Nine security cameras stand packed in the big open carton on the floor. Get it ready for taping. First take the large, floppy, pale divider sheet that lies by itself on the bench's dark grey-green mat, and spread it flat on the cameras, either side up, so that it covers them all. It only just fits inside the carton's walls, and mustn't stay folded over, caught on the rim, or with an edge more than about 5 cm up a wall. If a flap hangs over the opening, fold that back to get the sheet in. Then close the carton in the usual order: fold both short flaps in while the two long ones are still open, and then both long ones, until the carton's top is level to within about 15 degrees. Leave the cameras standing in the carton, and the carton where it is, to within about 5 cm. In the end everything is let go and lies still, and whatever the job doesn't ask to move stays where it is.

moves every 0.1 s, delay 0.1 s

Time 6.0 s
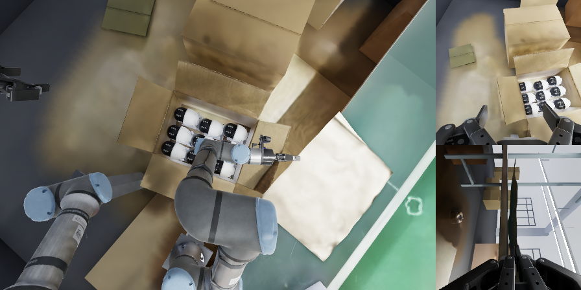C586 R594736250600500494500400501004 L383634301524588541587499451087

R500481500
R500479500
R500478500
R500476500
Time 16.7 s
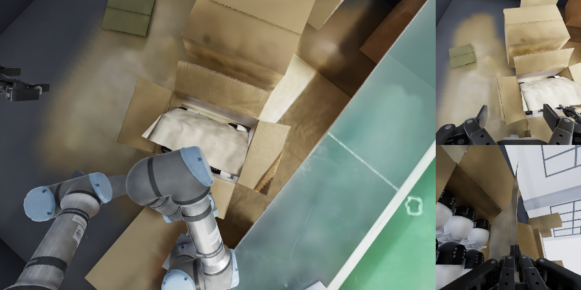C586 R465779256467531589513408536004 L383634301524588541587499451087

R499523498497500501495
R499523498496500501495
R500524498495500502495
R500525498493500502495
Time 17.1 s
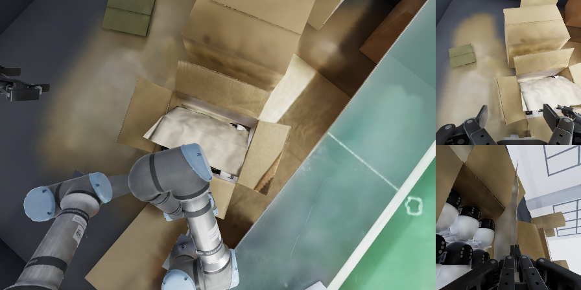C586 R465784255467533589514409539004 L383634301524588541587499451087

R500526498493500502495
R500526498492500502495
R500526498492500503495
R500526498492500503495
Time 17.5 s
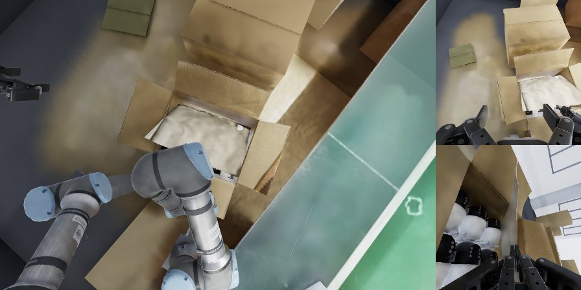C586 R465790255466537587516411544004 L383634301524588541587499451087

R500521499494500502495
R500521500493500502495
R500521502492500503495
R501523503490500503495
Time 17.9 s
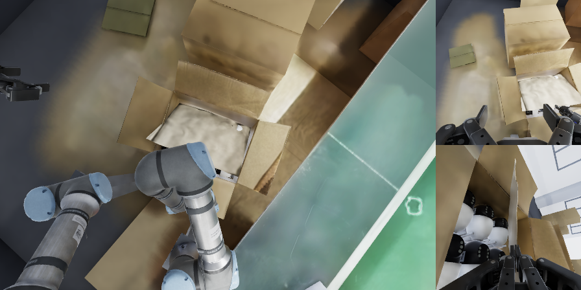C586 R465796255465541584518414549004 L383634301524588541587499451087

R501524503489500504495
R502525504489500504495
R501519503491500503495
R501519504491500503495
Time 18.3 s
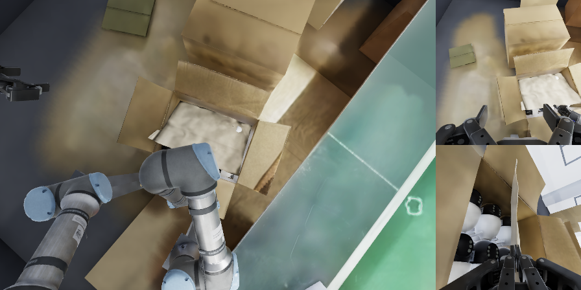C586 R465801255464547581520420556004 L383634301524588541587499451087

R502519505491500503495
R502518505491500503495
R501513504494500503520
R501509502496500502520
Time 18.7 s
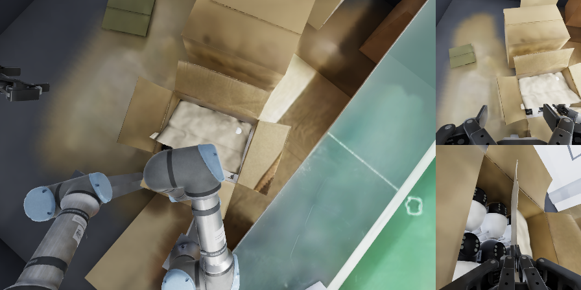C586 R466805256463551577522424561004 L383634301524588541587499451087

R500505501498500501520
R500503500499500500520
R500502499499500500510
hold
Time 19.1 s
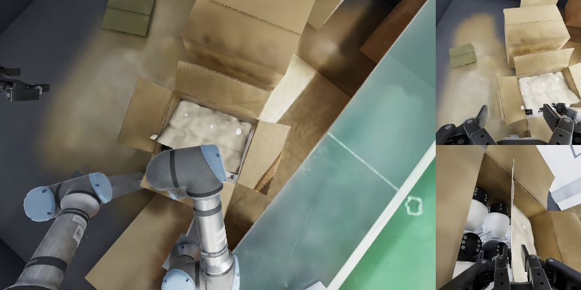C586 R466807257462553576523426563024 L383634301524588541587499451087

hold
hold
hold
hold
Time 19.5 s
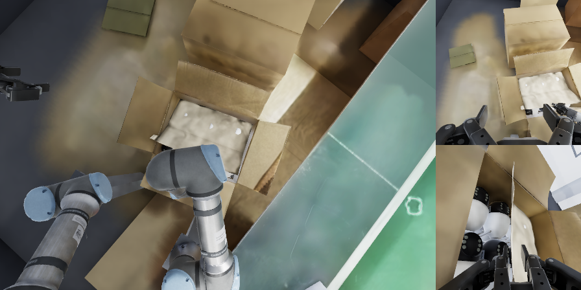C586 R466808257462554575523426564024 L383634301524588541587499451087

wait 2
R502496496
R505493491
R505493491
R506490490500500500506
R506488489500500500506
R507486487500500500506
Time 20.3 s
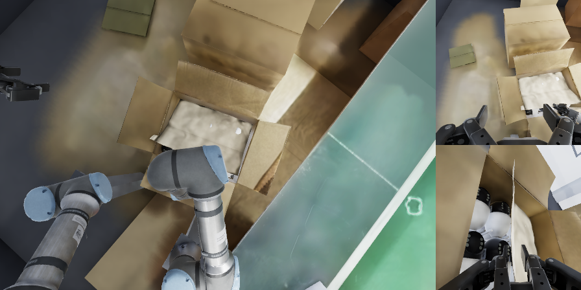C586 R467806254462554575523427564024 L383634301524588541587499451087

R507486487501499500506
R506483489501499500523
R505480491501500500522
R504477493501500500522
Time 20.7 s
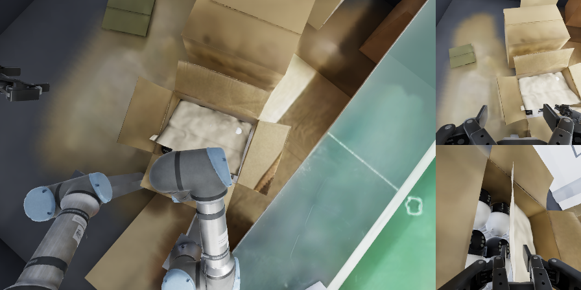C586 R469803251462554575523427564030 L383634301524588541587499451087

R504476494500500500522
R504475495500500500509
R503478495
R502477497500500500535
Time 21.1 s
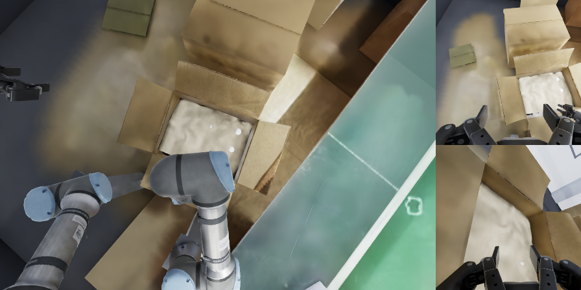C586 R470798250462554575523427564052 L383634301524588541587499451087

R501477498500500500535
R500476500500500500535
R500475501501500500535
R500474501501500500522
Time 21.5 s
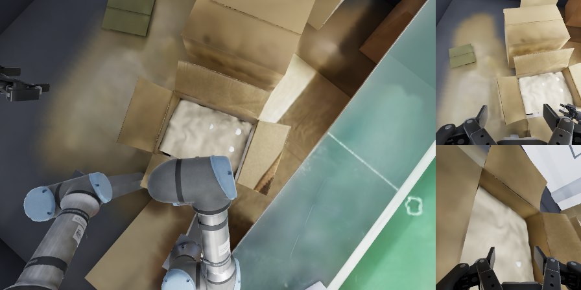C586 R470793249462554575523427564072 L383634301524588541587499451087

R500474501501500500508
R500477501
R500483501
R500489501
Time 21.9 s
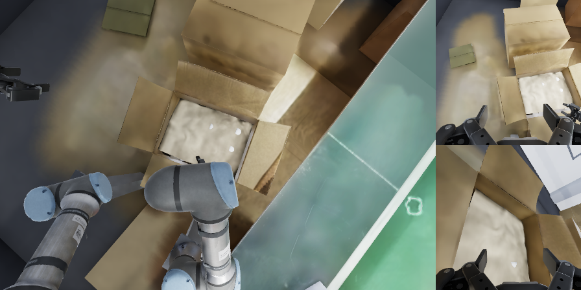C586 R470787249462553575523426564087 L383634301524588541587499451087

R500493500
R500496500
R500498500
hold
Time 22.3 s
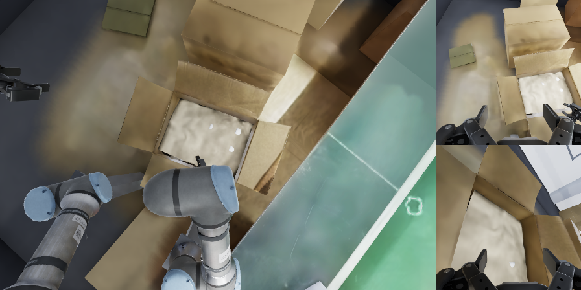C586 R470785249462553575523426564087 L383634301524588541587499451087

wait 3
R501501502
R506502509501502498500
R514503520502505496500
R524504532504508493500
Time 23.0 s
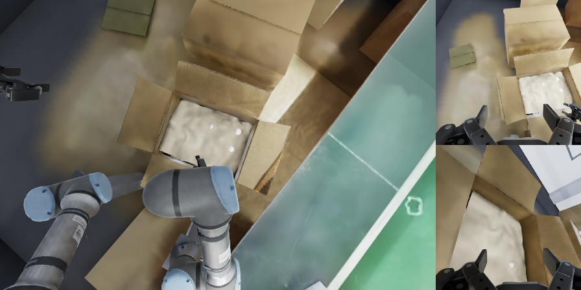C586 R470784250462553576523426563087 L383634301524588541587499451087

R535504545505512490500
R547502558507516487500
R558500568508519485500
R569496577510523483500
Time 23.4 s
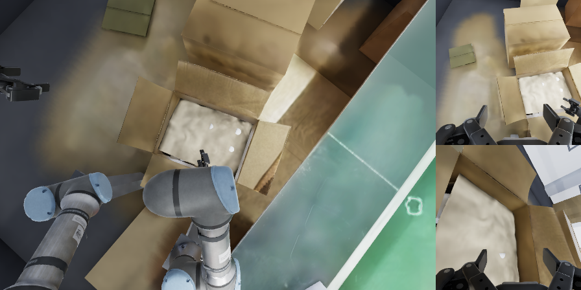C586 R478785260473552581523422558087 L383634301524588541587499451087

R579490582511526481500
R588484585511529480500
R596477584512532479500
R603469581512535478500
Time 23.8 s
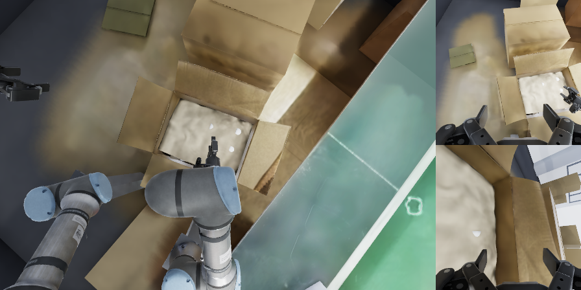C586 R495783280499547588521414546087 L383634301524588541587499451087

R580474560509528483500
R583467555509529483500
R587461549508532483500
R595452547509536482500
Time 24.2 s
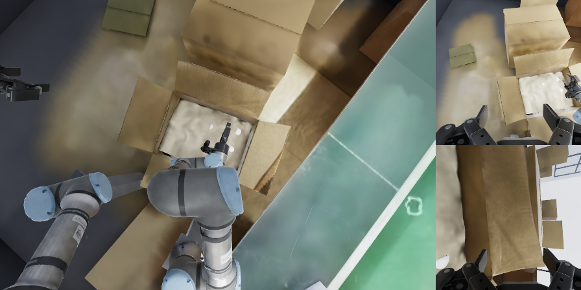C586 R517776297529536589517407533087 L383634301524588541587499451087

R601443541509540481500
R602436532509543481500
R599432522509544482500
R593430510509545484500
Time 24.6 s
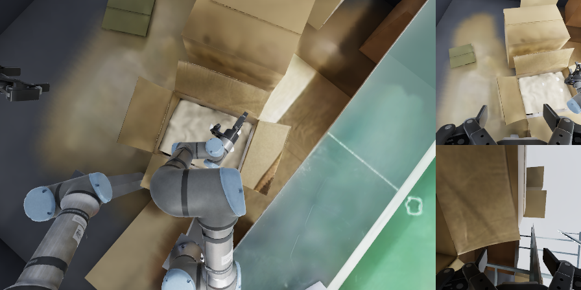C586 R540763308560523577510403521087 L383634301524588541587499451087

R584429499508545486500
R575431490507545488500
R564433482507544490500
R554437476506542492500
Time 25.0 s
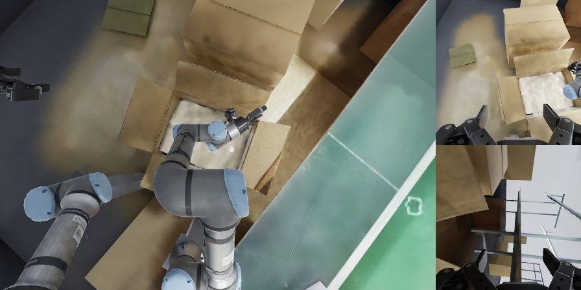C586 R562746310586509550504401511087 L383634301524588541587499451087

R544441471506540494500
R534446469505538495500
R526452468504535497500
R519458469504531498500
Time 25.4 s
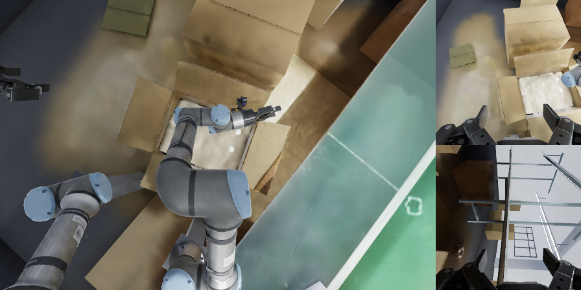C586 R573732304598501518500400505087 L383634301524588541587499451087

R513465471503527499500
R508471475503523499500
R505478480502518500500
R503484485502513500500
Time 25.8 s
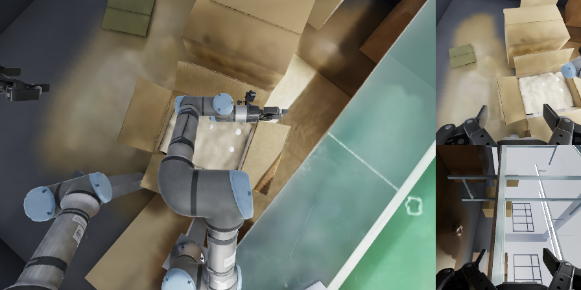C586 R577722297600499495500400502087 L383634301524588541587499451087

R502491490501509500500
R502495495501505500500
R501497497
R501499498
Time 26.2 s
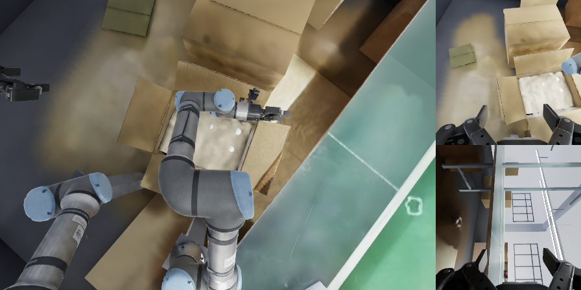C586 R577719294599500486500400501087 L383634301524588541587499451087

hold
R502501497500501500500
R505502492499504500500
R509504483499508501500
